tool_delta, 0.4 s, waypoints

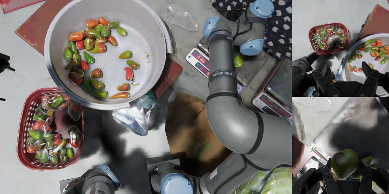R 472 930 440, 0 100 0, 100 1 10, 65. L -365 640 148, 1 100 3, 20 -3 98, 88. Camera 1290, 9 98 18, 100 -9 0

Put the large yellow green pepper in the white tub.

R500500471500500500459 L500500500500500500499
